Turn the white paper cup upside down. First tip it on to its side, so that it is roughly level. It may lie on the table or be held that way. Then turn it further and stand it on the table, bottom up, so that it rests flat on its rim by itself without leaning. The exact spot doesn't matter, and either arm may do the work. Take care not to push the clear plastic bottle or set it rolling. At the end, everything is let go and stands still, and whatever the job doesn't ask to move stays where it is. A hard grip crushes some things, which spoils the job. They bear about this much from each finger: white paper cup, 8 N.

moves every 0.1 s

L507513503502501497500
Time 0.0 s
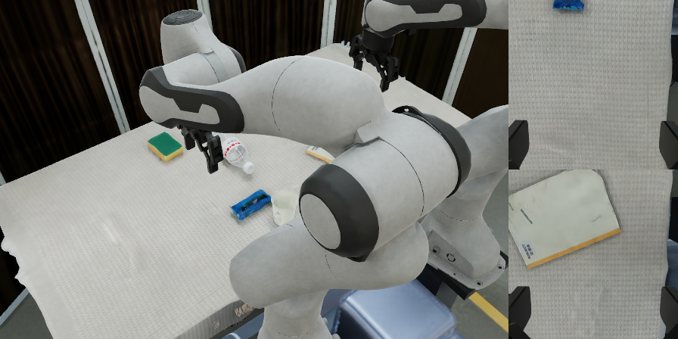C545 R572699518500600500558500418085e640614421 L471699446503600500559499419085e538614349

L515526506504502493500
L521537509506502490500
L525546510507503487500
L526550511508503486500
L525549511507504486500
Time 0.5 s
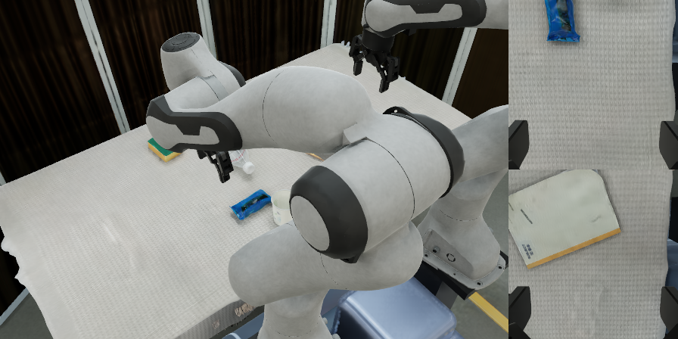C545 R572699518500600500558500418085e640614421 L478709449513599508557499418085e535613349

L525549512507504486500
L526548512507504485500
L525547512508503485500
L525547512508504485500
L526548512508504484500
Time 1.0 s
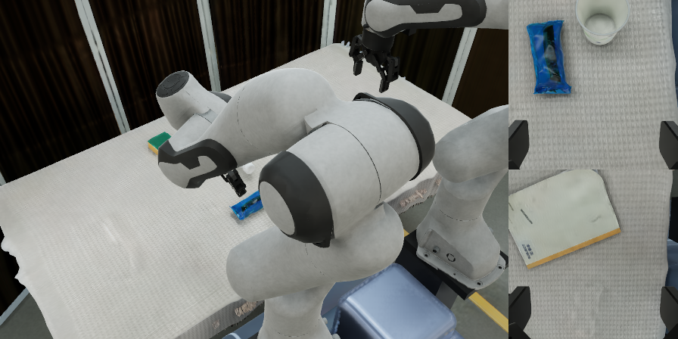C545 R572699518500600500558500418085e640614421 L488724453531593518553499415085e526610353

L524545511507504485500
L524545511507504485500
L524545511508504484500
L519539509506503487500
L516538507506503488500
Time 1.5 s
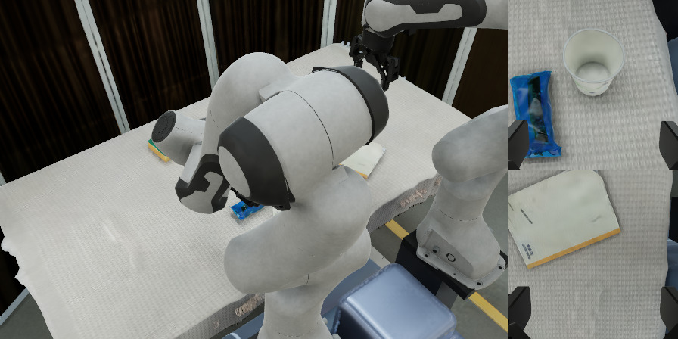C545 R572699518500600500558500418085e640614421 L498737457550582527549499413085e514607365

L514534507505503489500
L512529508506503489500
L508524508504503491500
L507520508503503492500
L506517509503503492500
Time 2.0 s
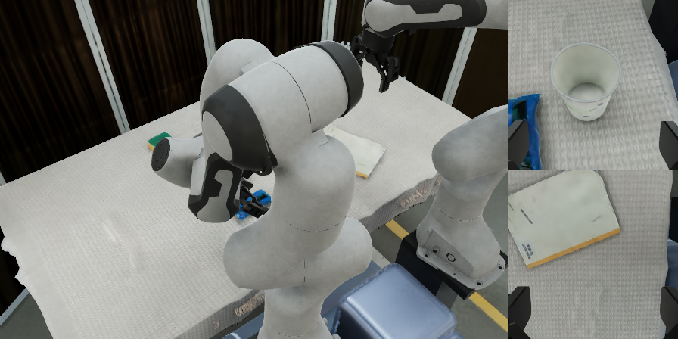C545 R572699518500600500558500418085e640614421 L504744459560573531546500411085e509607378

L505515508503502493500
L505515507503502493500
L504514506503502494500
L505514506503502494500
L505514506503502494500
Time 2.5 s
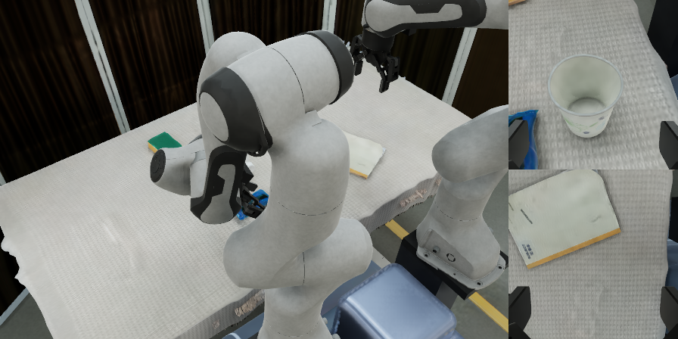C545 R572699518500600500558500418085e640614421 L506747461566567533544500410085e507607387

L503512505502501495500
L501511504501501497500
L499509503
L499507503
L499505503
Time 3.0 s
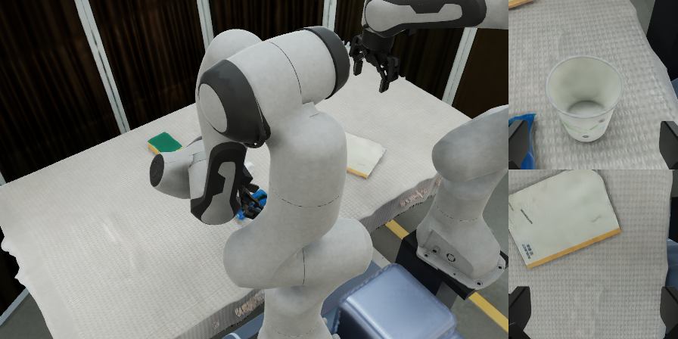C545 R572699518500600500558500418085e640614421 L507748461568565533543500410085e507608391

L500505503
L499506502
L499506501
L499504501
hold
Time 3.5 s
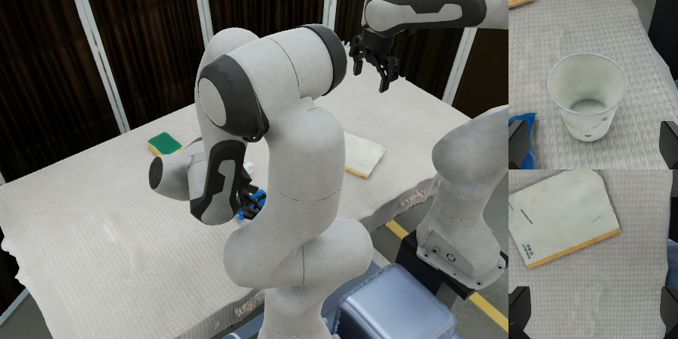C545 R572699518500600500558500418085e640614421 L507750462569565533543500410085e506609394

hold
L501498500
L501497499
L501497499
L501497499
L501497499
L501497499
L501497499
L501498499
L511507505
L520516511
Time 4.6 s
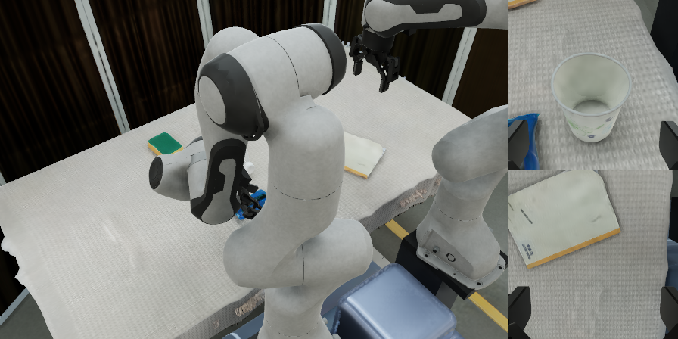C545 R572699518500600500558500418085e640614421 L507750463569564534544501410085e507609396

L526522512
L527530510498502501500
L522533507496502502500
L516532506496502502500
L510528507497502502500
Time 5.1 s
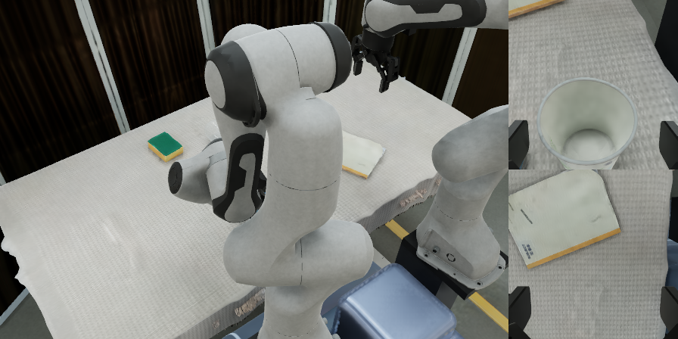C545 R572699518500600500558500418085e640614421 L517755467570562535544501410085e509611403

L504522507498502503500
L503520507498501503500
L503518506498501502500
L504518506498501502500
L505519506498502502500
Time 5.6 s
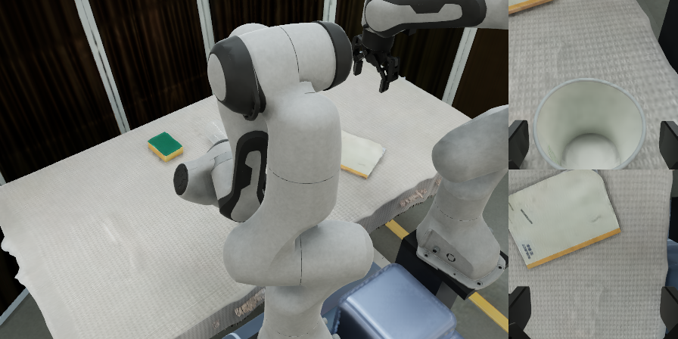C545 R572699518500600500558500418085e640614421 L519758469570562535545501410085e509612408

L504518505498502502500
L504518505498502502500
L504518505498501502500
L502516504498501502500
L501515503498501502500
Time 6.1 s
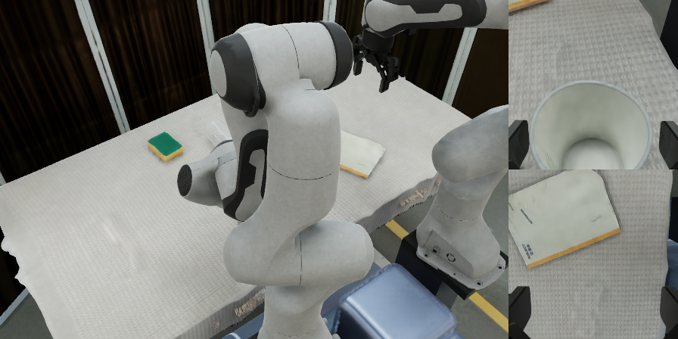C545 R572699518500600500558500418085e640614421 L521760470570562535544501410085e510613410

L500513502498502502500
L500512502498502502500
L500512502498502502500
L500512502498501502500
L500511501498501502500
L499509501
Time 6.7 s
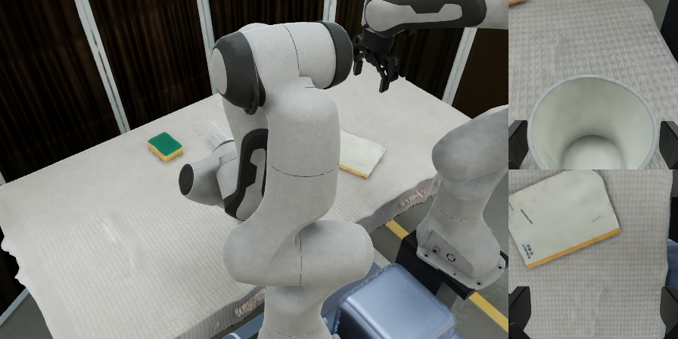C545 R572699518500600500558500418085e640614421 L521762470569564533543500410085e510614413

L499505501
L499502501
hold
L500497500
L500497500
L500497500
L500497500
L500497500
L500497500
L500497500
L500497500
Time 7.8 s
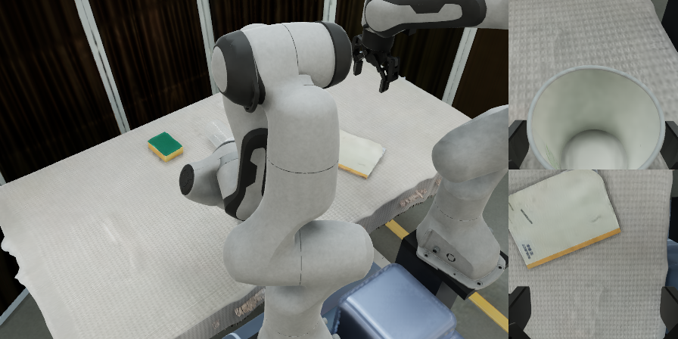C545 R572699518500600500558500418085e640614421 L521764470569564533543500410085e510615415

L500497500500500500473
L500497500500500500473
L500497500500500500475
L500497500500500500490
L500497499
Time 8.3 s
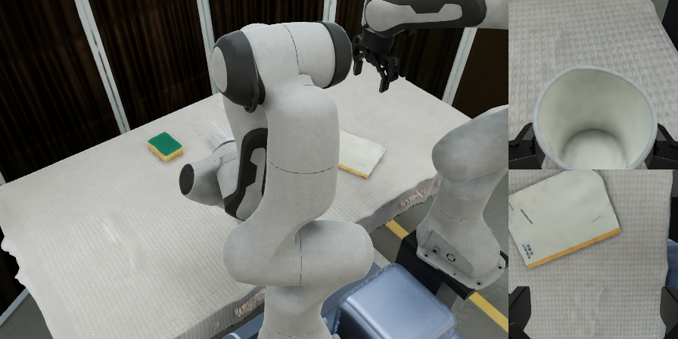C545 R572699518500600500558500418085e640614421 L520764470569564533543500410058e510615415

L501498499
L501498498
L501499498
L501499497
L501500497
L501500497
L501491497
L501482498
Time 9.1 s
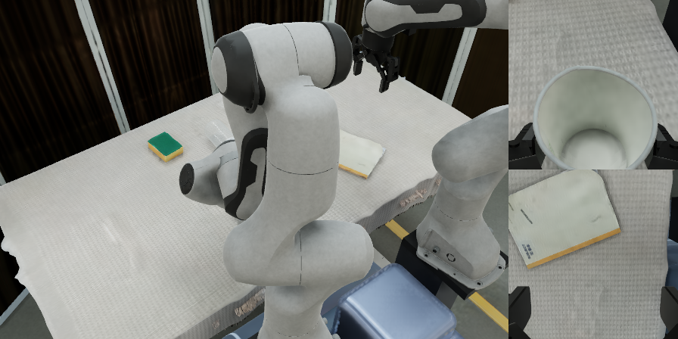C545 R572699518500600500558500418085e640614421 L520763471569564533543500410058e510615414

L500473498498500502500
L500467498498500505500
L498471496496500509500
L498476493495501512500
L493485489492501516500
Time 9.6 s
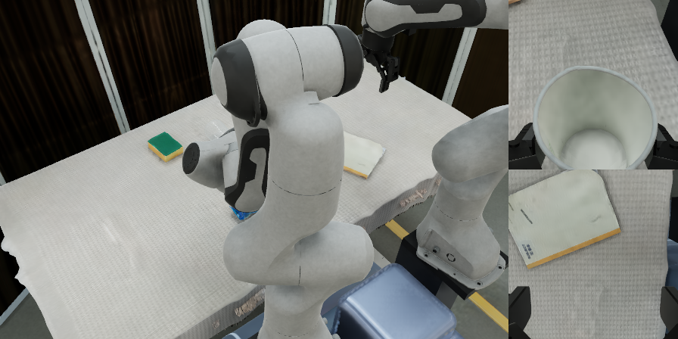C545 R572699518500600500558500418085e640614421 L518755470562573530544500410058e512609399

L489491486490501519500
L481495483489501521500
L476497481489501522500
L470498480489501522500
L466499479489500522500
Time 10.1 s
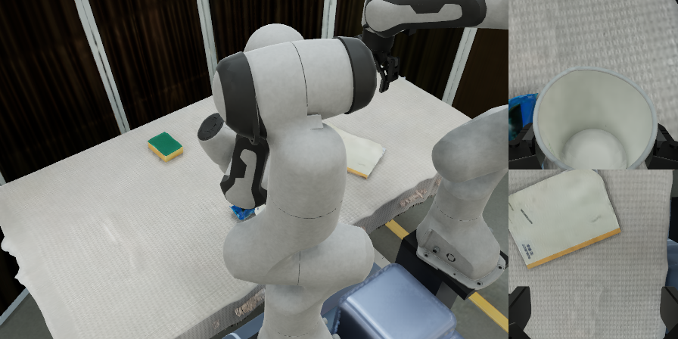C545 R572699518500600500558500418085e640614421 L510753465538591518543500410058e513607387

L460500479490500522500
L455502478490500521500
L467502483493500515500
L465503484492499514500
L462505485491500516500
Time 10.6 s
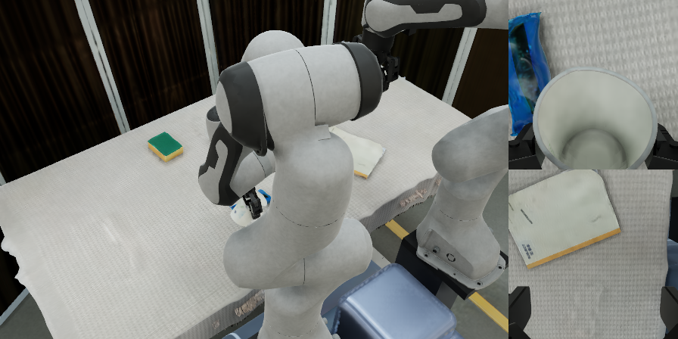C545 R572699518500600500558500418085e640614421 L496753460514599508543501410058e514606382

L468505487492500514500
L464506489491500515500
L459508489490500517500
L466508491491499514500
L462510495490499515500
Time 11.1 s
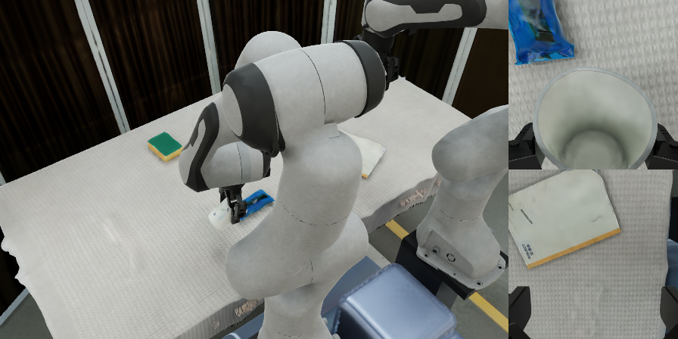C545 R572699518500600500558500418085e640614421 L483752456492600500543503410058e516606383

L461512497489499515500
L465513499490499512500
L467516501489499512500
L469518502489499511500
L471518502489499511500
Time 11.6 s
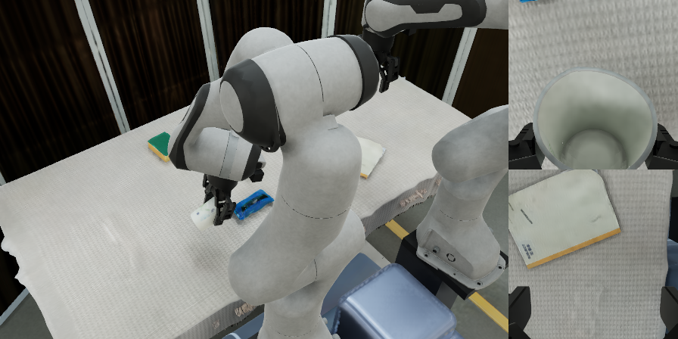C545 R572699518500600500558500418085e640614421 L472753454474596493543505410058e515607387

L475518503490499509500
L478517503490499509500
L479516502490499509500
L480515502490499509500
L481515503491500509500
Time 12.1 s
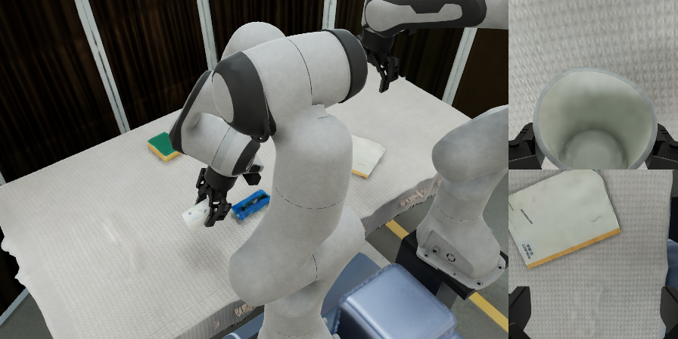C545 R572699518500600500558500418085e640614421 L467754454464592486543503410058e512608392

L482515503491500509500
L484514503491499511500
L485513503490499513500
L489513504491500510500
L492513506493500507500
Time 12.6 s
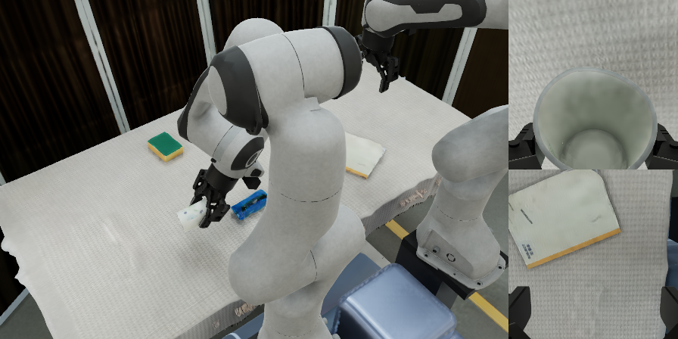C545 R572699518500600500558500418085e640614421 L464754454452585480543503410058e510609396

L493513506495500504500
L492512504495500502500
L491511503496500502500
L491511503496500502500
L494511502496499501500
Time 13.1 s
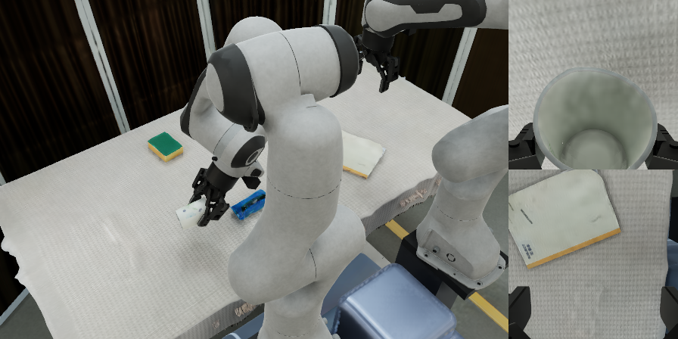C545 R572699518500600500558500418085e640614421 L462755455449583478543503410058e509609399

L497512500497499500500
L500511499
L501507498
L501502498
L500498498
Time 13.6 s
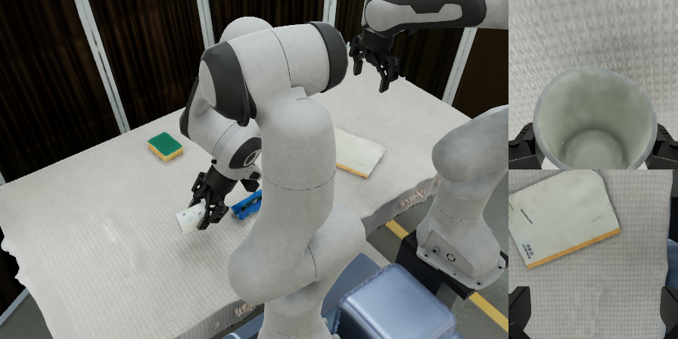C545 R572699518500600500558500418085e640614421 L462759455450583475544500410058e507611403

L499495499
L499495499
L499495498
L499495498
L500496498
L500496499
L500496499
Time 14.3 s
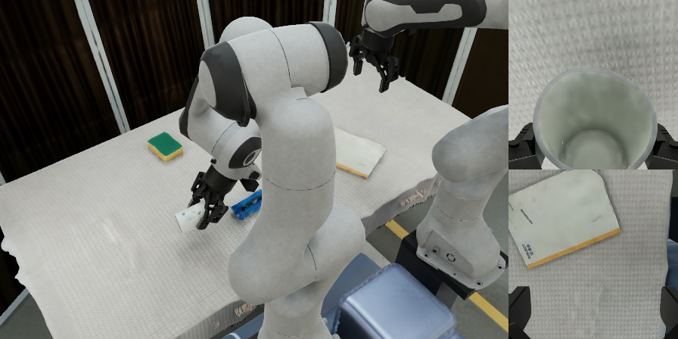C545 R572699518500600500558500418085e640614421 L462758455450583476544500410058e507611403

L501496498
L501497497
L501499496
L502500496
L502501497
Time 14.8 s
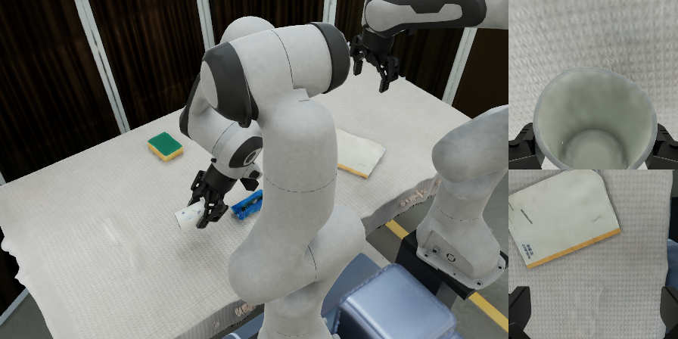C545 R572699518500600500558500418085e640614421 L462757455449583476544501410058e507611402

L501501498
hold
hold
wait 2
L500509501
L500516501
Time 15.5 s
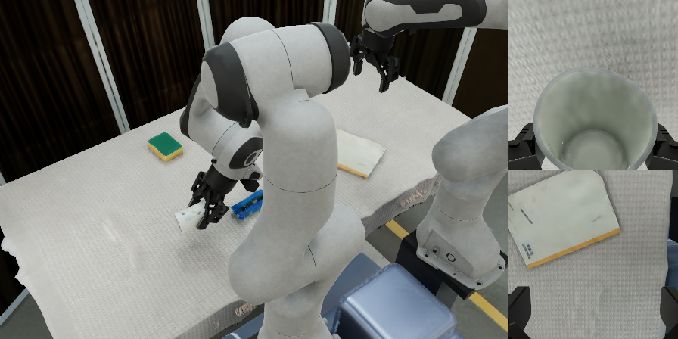C545 R572699518500600500558500418085e640614421 L462757455449583476543500410058e507611402

L500522501
L501525501
L502528502
L502529502500498497500
L501528504500498497500
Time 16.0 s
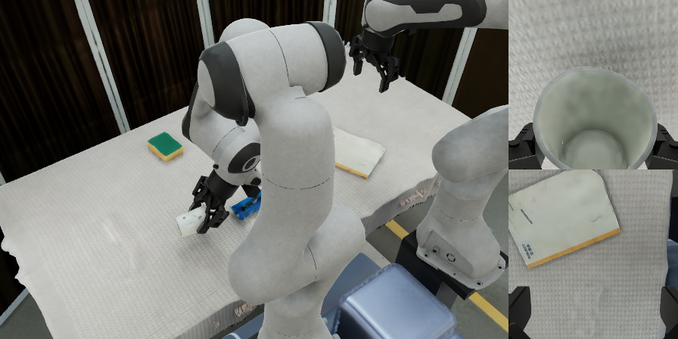C545 R572699518500600500558500418085e640614421 L462761454448582477542501409058e506612404

L500527505500498498500
L498524506
L498524507
L497524508
L497522509
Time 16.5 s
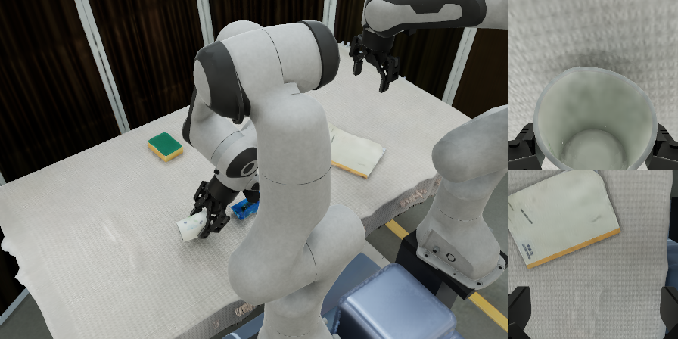C545 R572699518500600500558500418085e640614421 L463764453448582477542501409058e504613407

L498520509
L498517509
L498516508
L498515508
L498515508
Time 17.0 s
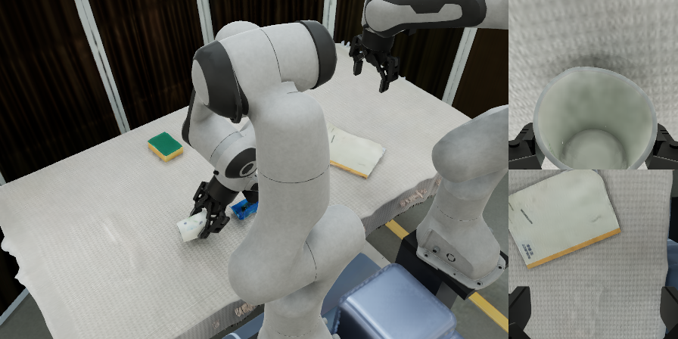C545 R572699518500600500558500418085e640614421 L462765454448582477542501409058e503614409

L498515506
L500514503
L502510501
L503506500
L502500500
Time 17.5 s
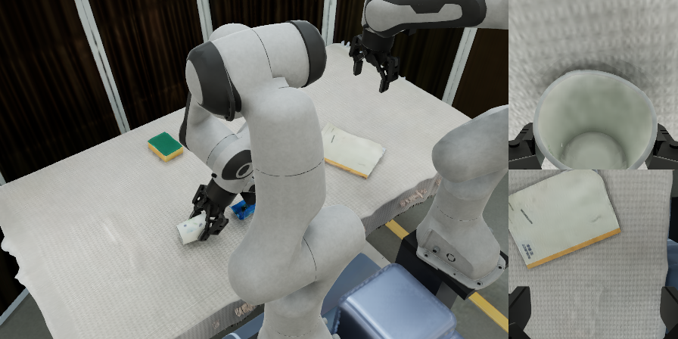C545 R572699518500600500558500418085e640614421 L462770455450583476544500410058e500616413

L501497500
L500495499
L500495498
L500495498
L500495498
L500495498
L500495498
L500495498
L500496498
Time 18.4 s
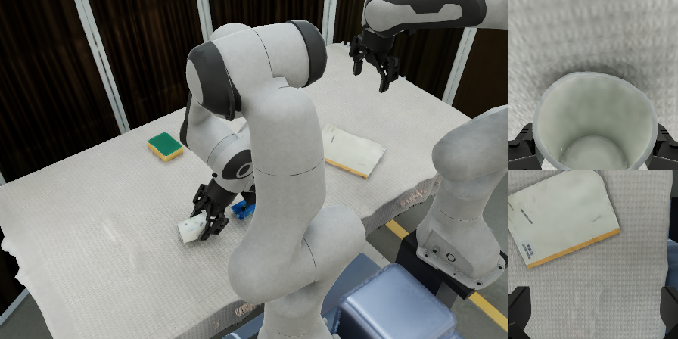C545 R572699518500600500558500418085e640614421 L462770455450583476543500410058e501616413

L500496498
L501497497
L501499496
L501500497
hold
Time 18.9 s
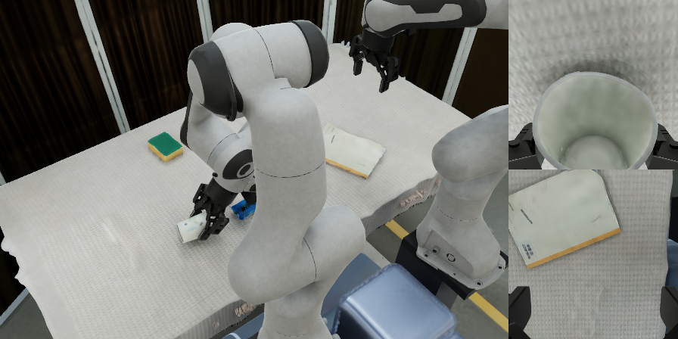C545 R572699518500600500558500418085e640614421 L462769455450583476543501410058e501616412

hold
hold
hold
L500500501499500500527
L500500501499500500527
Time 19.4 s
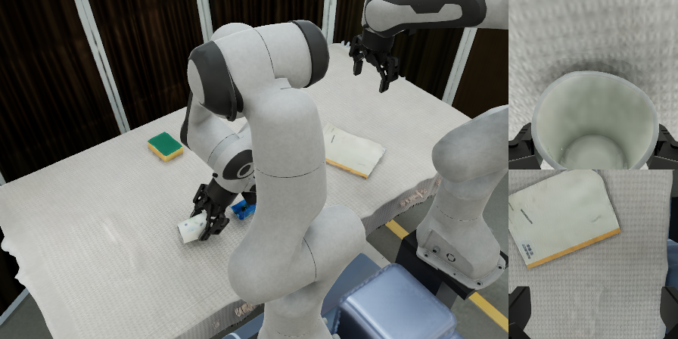C545 R572699518500600500558500418085e640614421 L462769455450583476543500410059e501616412

L499500501499500500525
L499500501500500500513
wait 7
L501498502501500497500
L502496503502500494500
L502495504504500489500
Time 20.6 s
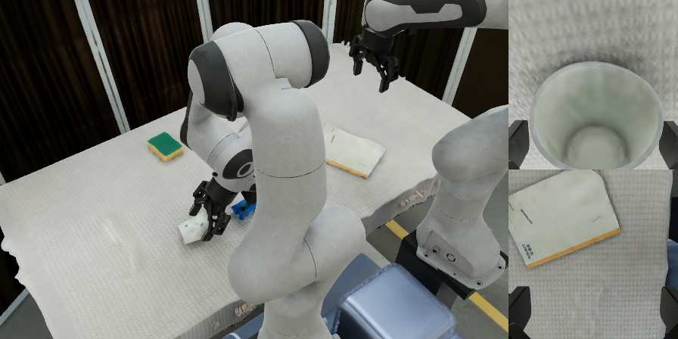C545 R572699518500600500558500418085e640614421 L462768456451584477543500410085e501615411

L502495504507499485500
L501494501509499480500
L501494498511499477500
L501494494512499475500
L501494493512499475500
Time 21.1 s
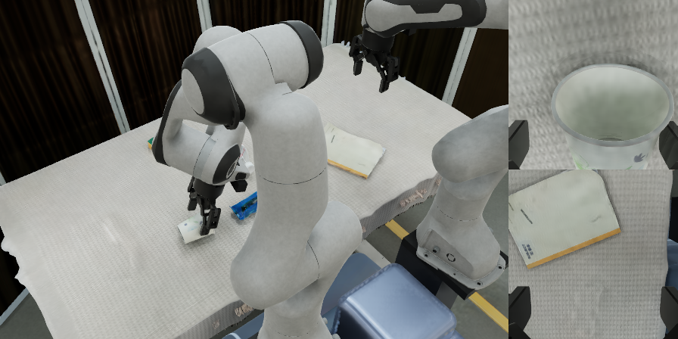C545 R572699518500600500558500418085e640614421 L461767459474596487543499410085e499613406

L502495492513499475500
L503496493513500476500
L504497494513500476500
L504498494513500477500
L502499495513500476500
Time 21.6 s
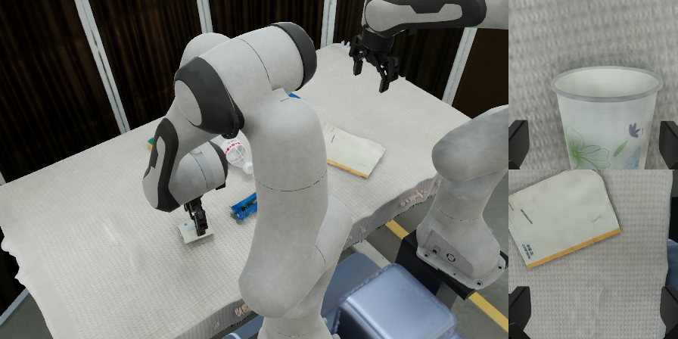C545 R572699518500600500558500418085e640614421 L461766457506600502543499410085e496612400

L501500494513500475500
L499501497513500475500
L497502502513499475500
L498505507513499474500
L500509510513498473500
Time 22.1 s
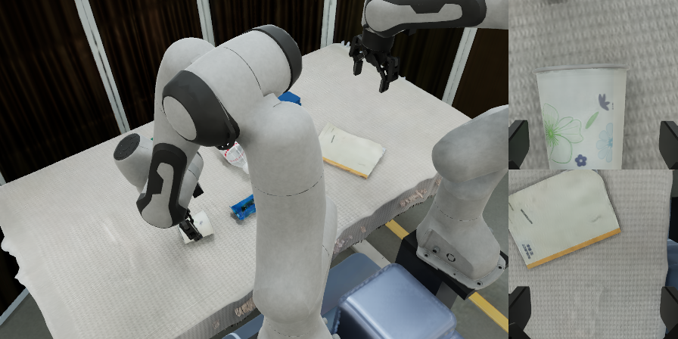C545 R572699518500600500558500418085e640614421 L461763453535593515542499409085e491613396

L501513512514498472500
L502515513515498472500
L502516511514498474500
L503516510513498475500
L504515510512497479500
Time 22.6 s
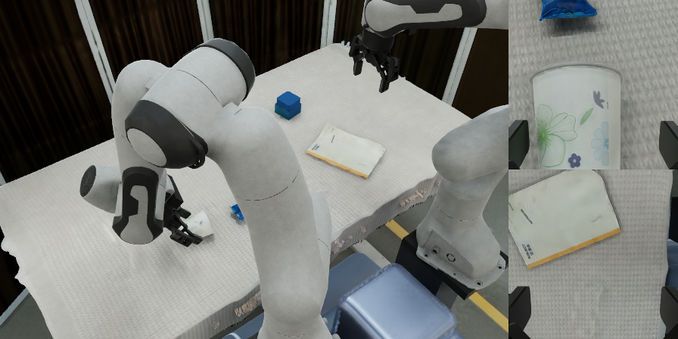C545 R572699518500600500558500418085e640614421 L462765453560576526541498409085e477619393

L505514511511497481500
L504511512508497487500
L502508511506497491500
L500506511504497495500
L500503510503498496500
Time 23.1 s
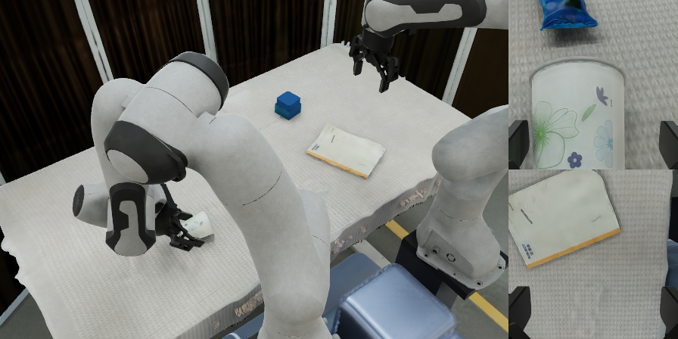C545 R572699518500600500558500418085e640614421 L463768453568567530541499409085e469625392

L500503509503498497500
L500503508503498497500
L500504507503498497500
L501504505502498497500
L500504503
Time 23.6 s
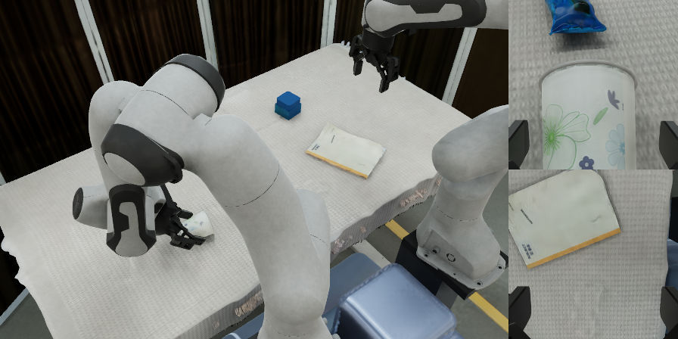C545 R572699518500600500558500418085e640614421 L463768455569565532543499410085e467626392

L500502501
hold
L499498500
L500497500
L501497500
L501498500
